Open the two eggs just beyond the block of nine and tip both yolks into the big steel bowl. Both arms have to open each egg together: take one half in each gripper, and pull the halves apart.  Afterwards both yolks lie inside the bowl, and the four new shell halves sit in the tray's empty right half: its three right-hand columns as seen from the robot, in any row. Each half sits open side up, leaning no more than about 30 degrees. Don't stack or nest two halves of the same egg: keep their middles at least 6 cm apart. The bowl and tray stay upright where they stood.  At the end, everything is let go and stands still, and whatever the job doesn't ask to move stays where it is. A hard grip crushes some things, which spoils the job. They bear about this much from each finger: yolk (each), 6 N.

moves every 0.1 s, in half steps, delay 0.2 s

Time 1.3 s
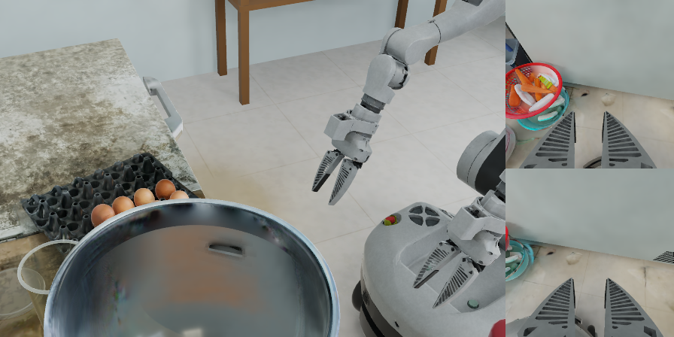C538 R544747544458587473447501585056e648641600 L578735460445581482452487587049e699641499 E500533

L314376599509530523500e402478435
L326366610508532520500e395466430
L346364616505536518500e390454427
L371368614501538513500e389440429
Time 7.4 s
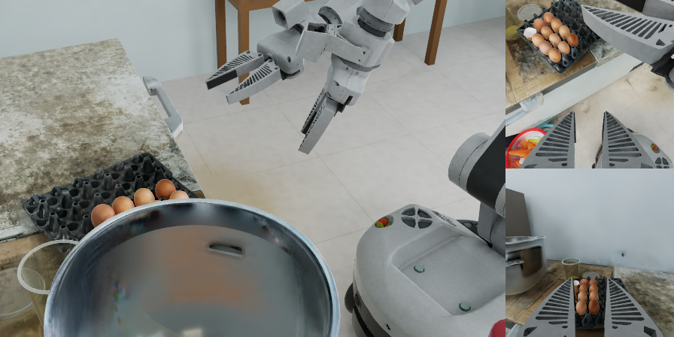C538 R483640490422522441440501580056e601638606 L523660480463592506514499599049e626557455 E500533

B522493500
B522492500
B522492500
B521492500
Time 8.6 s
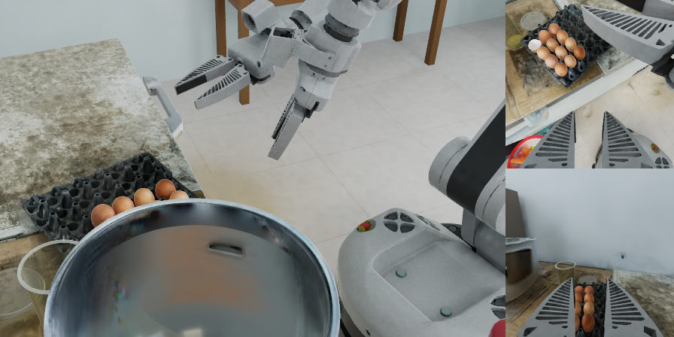C538 R468640486422522441440501580056e586638602 L508660476463592506514499599049e612557450 E500533

B522492500
B522492500
B522493500
B522493500
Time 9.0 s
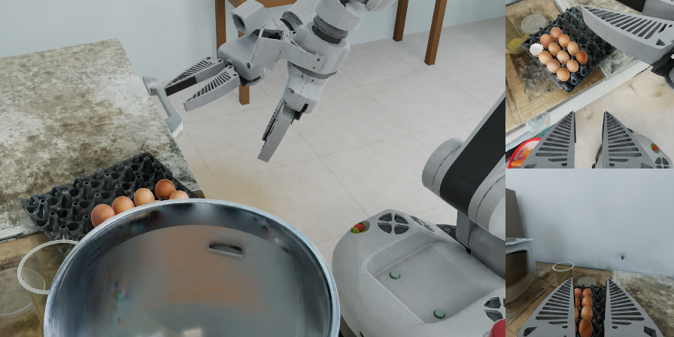C538 R464640484422522441440501580056e582638600 L503660474463592506514499599049e607557448 E500533

B521493500
B521493500
B521493500
B521493500
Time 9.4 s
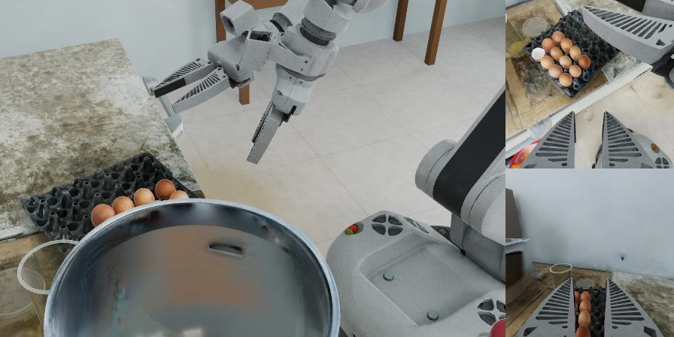C538 R460640483422522441440501580056e577638599 L499660473463592506514499599049e603557447 E500533

B521493500
B521492500
B521492500
B521492499
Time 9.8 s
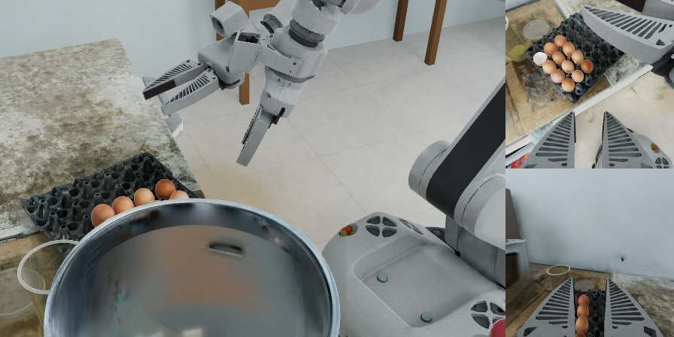C538 R454640481422522441440501580056e572638597 L494660471463592506514499599049e598557445 E500533

B521493500
B522493500
B522493500
B522493500
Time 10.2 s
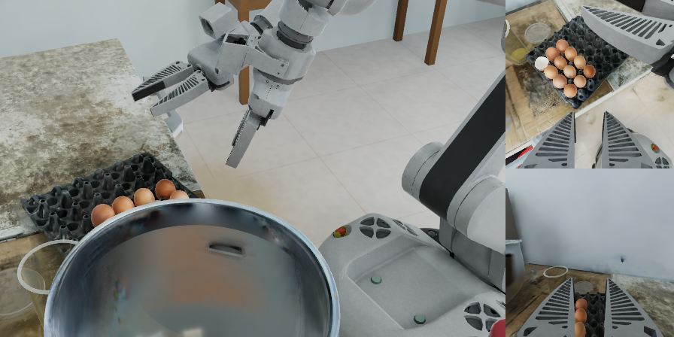C538 R450640480422522441440501580056e568638596 L490660470463592506514499599049e593557444 E500533

B521493500
B521493500
B521492500
B521492500
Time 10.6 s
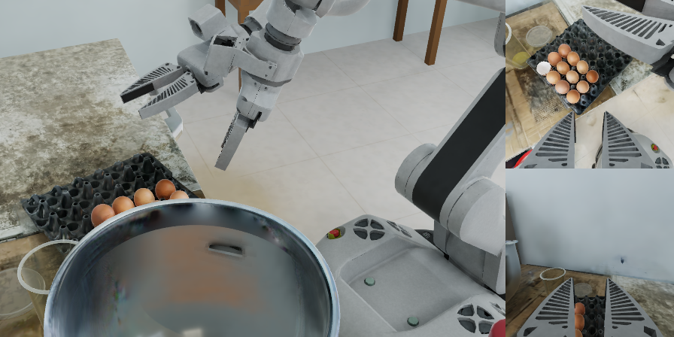C538 R445640478422522441440501580056e563638594 L485660468463592506514499599049e588557442 E500533

B521492500
B521493500
B521493500
B522493500
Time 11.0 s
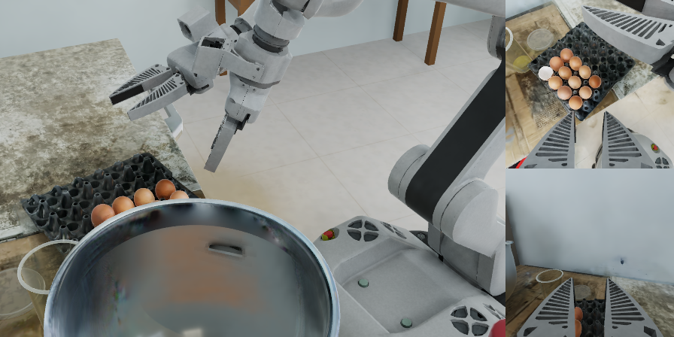C538 R440640477422522441440501580056e558638593 L480660467463592506514499599049e584557441 E500533

B522493500
B522493500
B522493500
B521493500
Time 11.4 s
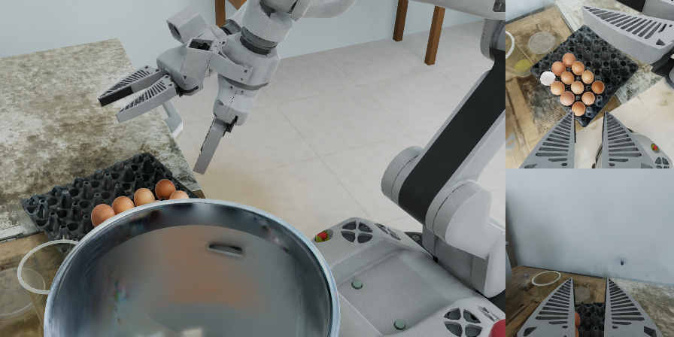C538 R436640475422522441440501580056e554638591 L476660465463592506514499599049e579557439 E500533

B521492500
B521492500
B521492500
B521493500
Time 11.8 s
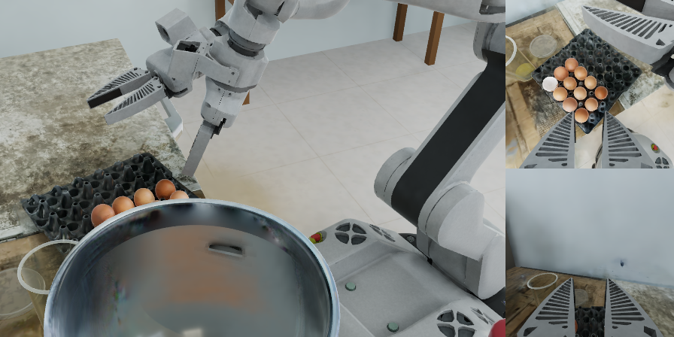C538 R431640474422522441440501580056e549638590 L471660464463592506514499599049e575557438 E500533

B521493500
B521493500
B521493500
B521493500
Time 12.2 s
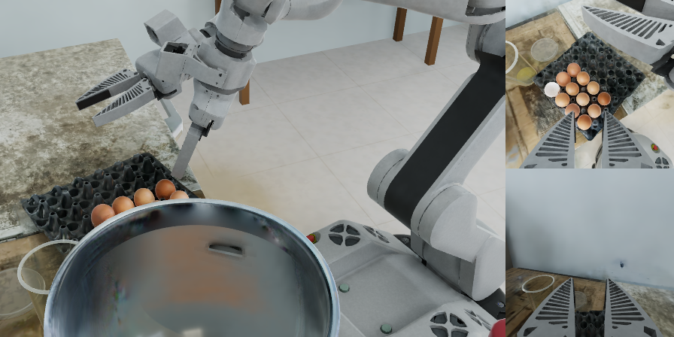C538 R427640472422522441440501580056e545638588 L466660462463592506514499599049e570557436 E500533

B522493500
B522492499
B522492500
B521492500
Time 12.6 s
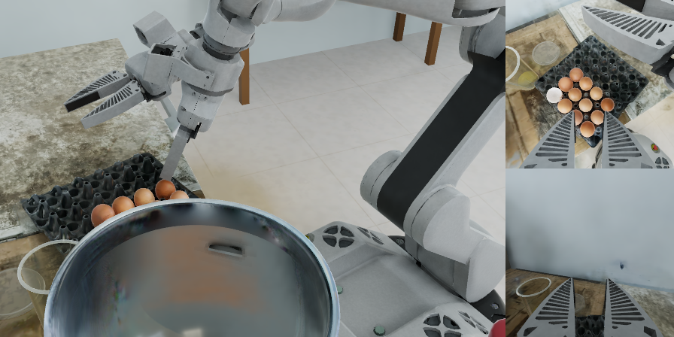C538 R422640471422522441440501580056e540638587 L462660461463592506514499599049e565557435 E500533

B521493500
B521493500
B521493500
B521493500
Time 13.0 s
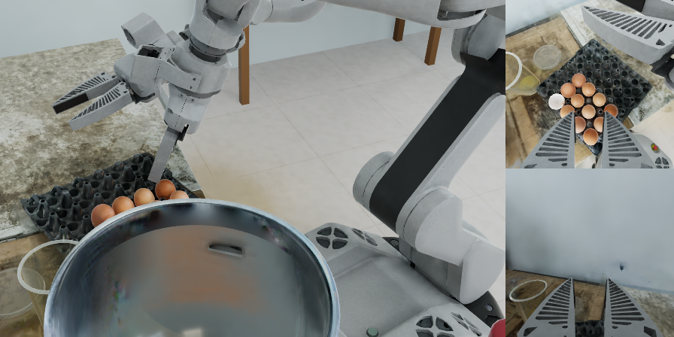C538 R417640469422522441440501580056e535638585 L457660459463592506514499599049e561557433 E500533

B521493500
B521493500
B521493500
B522492500
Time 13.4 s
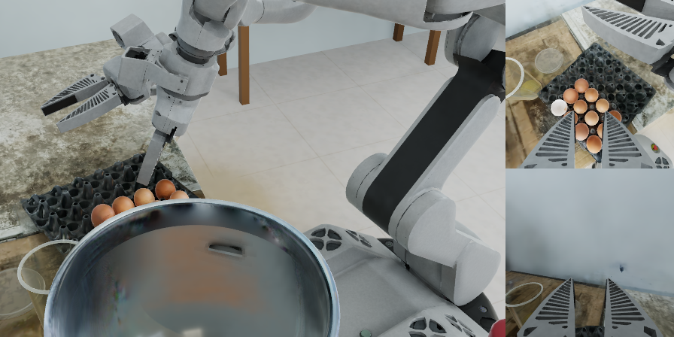C538 R413640468422522441440501580056e531638584 L453660458463592506514499599049e556557432 E500533

B522492500
B522492500
B522493500
B521493500
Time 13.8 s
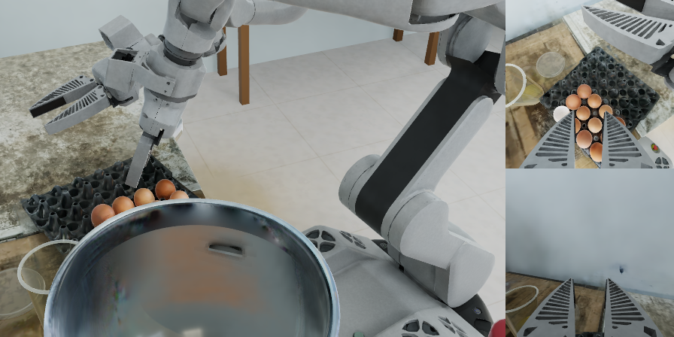C538 R409640467422522441440501580056e527638582 L448660457463592506514499599049e552557431 E500533

B521493500
B516494500
B512495500
B507497499
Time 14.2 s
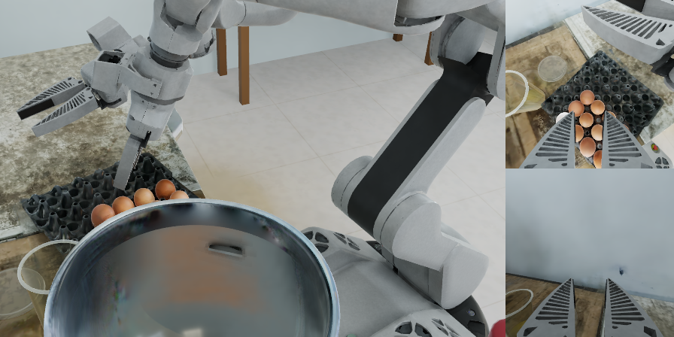C538 R404640465422522441440501580056e523638581 L444660455463592506514499599049e548557429 E500533

B504497499
hold
hold
hold
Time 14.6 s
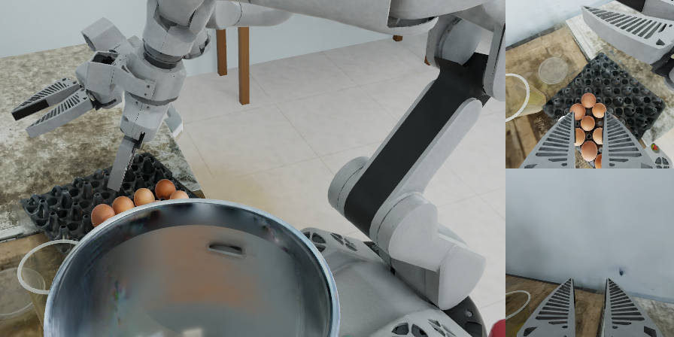C538 R403640465422522441440501580056e521638581 L443661455463593507514499599049e545557431 E500533

L495514504e494504506
L483544508503496499500e479512524
L465576510503494499500e462522549
L456590509e454528570
L454586508e454530577
L459564504498502503500e462526571
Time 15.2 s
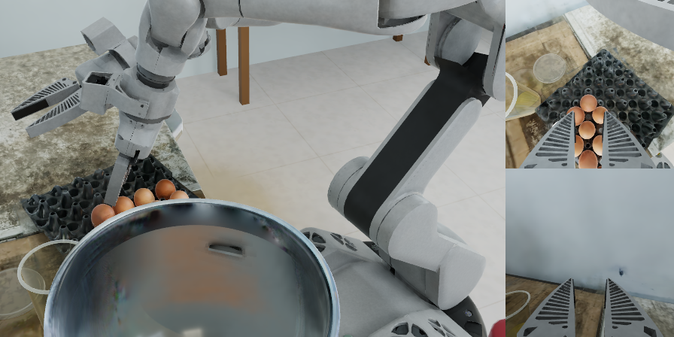C538 R403640465422522441440501580056e521638581 L438674455464593507512498599049e541560437 E500533

L478544504e478518548
L492518504e491510521
L496506502
L496504502
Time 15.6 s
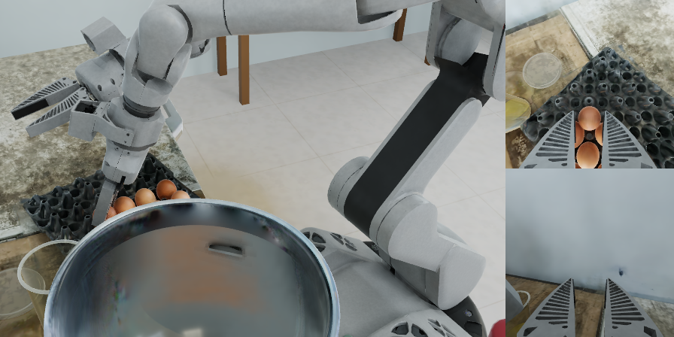C538 R403640465422521441440501580056e521638581 L432682455463593506513499599049e535563447 E500533

L496502502
hold
hold
hold
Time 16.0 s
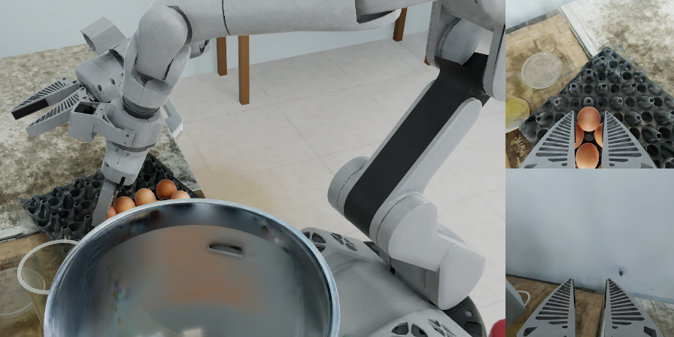C538 R403640465422521441440501580056e521638581 L432682456462593506513499599049e535563447 E500533

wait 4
L500500500500500500495
L500500500500500500495
L500500500500500500495
L500500500500500500495
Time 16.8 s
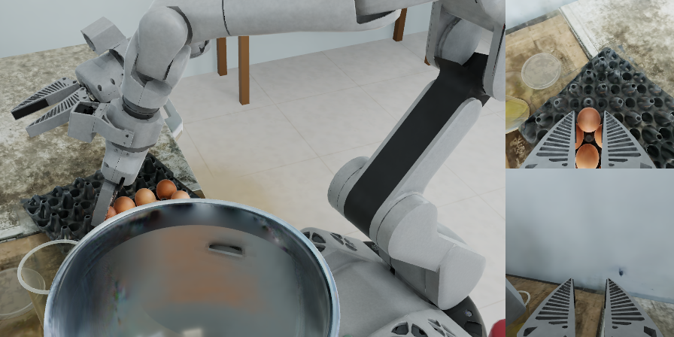C538 R403640465422521441440501580056e521638581 L432682456462592506513499599045e535563447 E500533

L500500500500500500495
L500500500500500500495
L500500500500500500495
L500500500500500500495
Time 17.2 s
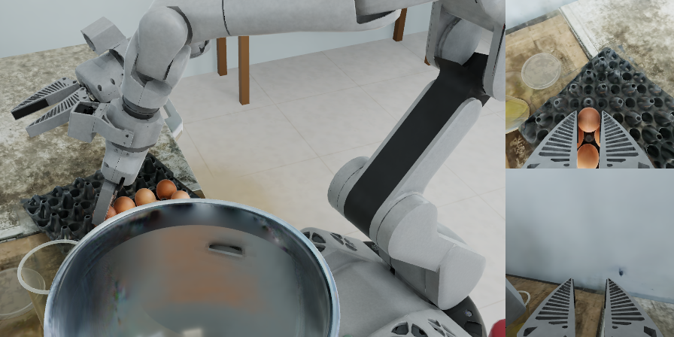C538 R403640465422521441440501580056e521638581 L432682456462592506513499599036e535563447 E500533

L502502501500500500495
L502502501500500500495
L502502501500500500495
L502500501500500500508
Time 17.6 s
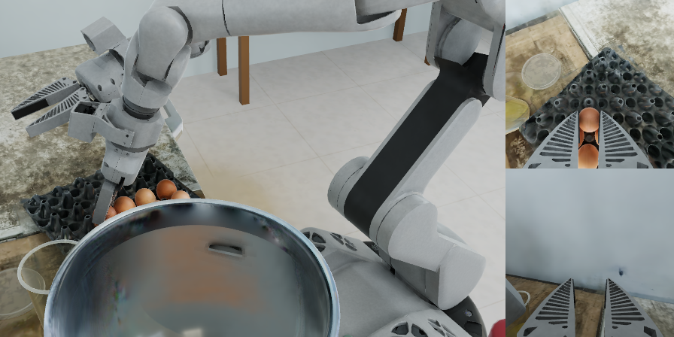C538 R403640465422521441440501580056e521638581 L432682456462592506513499599034e535563447 E500533

hold
hold
hold
hold
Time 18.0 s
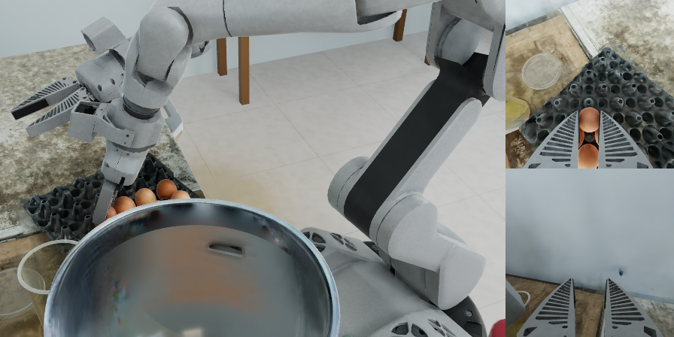C538 R403640465422521441440501580056e521638581 L432681456462592506513498599034e537560444 E500533

L494460501504498501500e506482487
L484364499516494506500e524444453
L478278490521494512500e543410428
L484296477514496512500e543420439
L496400478503498507500e523460472
L502476489
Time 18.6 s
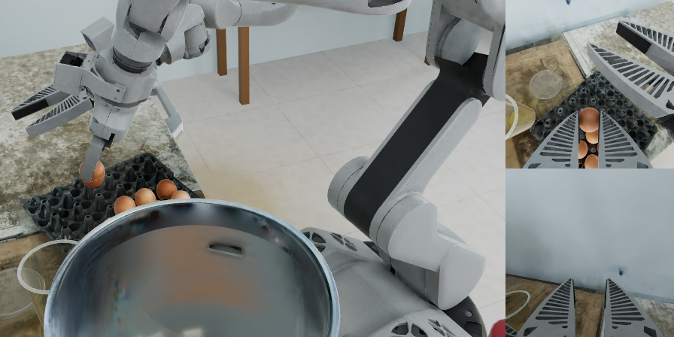C538 R403640465422521441440501580056e521638581 L429649457456589516510487599035e540553438 E500533

L499496494
L495494497
L495494497
L497494498
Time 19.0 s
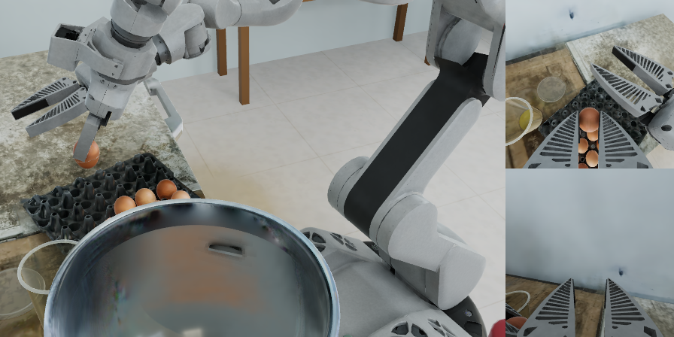C538 R403640465422521441440501580056e521638581 L430646456456588516510487599035e542549435 E500533

L497498498
hold
hold
hold
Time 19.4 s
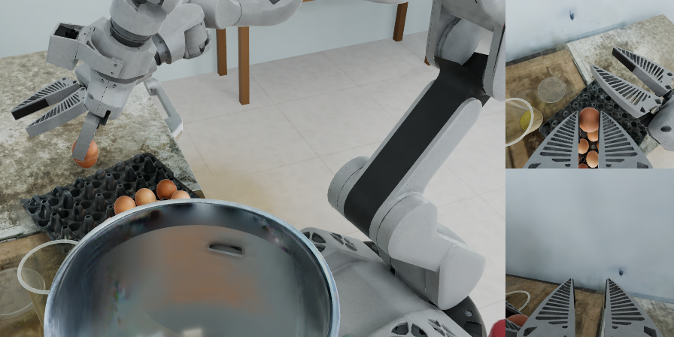C538 R403640465422521441440501580056e521638581 L429646455456588516510487599035e543548435 E500533

hold
L498492484497502501500e504492498
L497472440489502505500e512474489
L503444384481502507500e530448477
L508406332475502512500e547426466
L526382299471502512500e565410459
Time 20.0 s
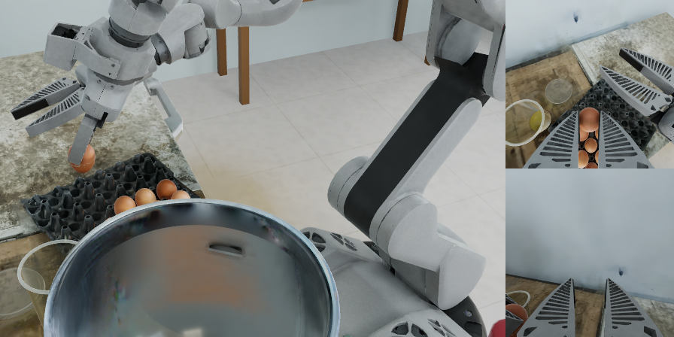C538 R403640465422521441440501580056e521638581 L430640439454588508512497599035e547541432 E500533

L551364282469500511500e583404459
L582362286474500507500e598404461
L609368303481500504500e609412466
L628384333487498501500e615424471
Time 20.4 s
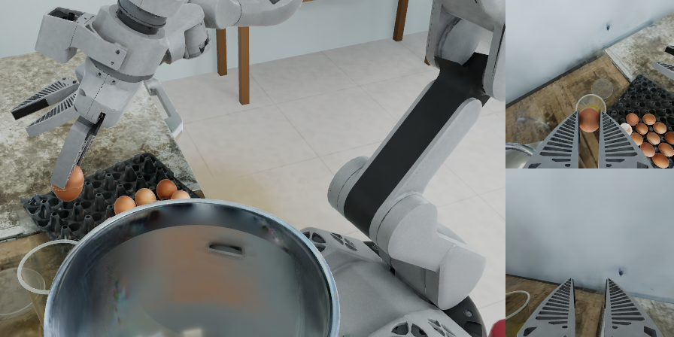C538 R403640465422521441440501580056e521638581 L445618397451587492514517598035e562526425 E500533

L633408372493498500500e611438477
L622432410498500499500e599456484
L594452445e577472489
L556472470502500501500e549484494
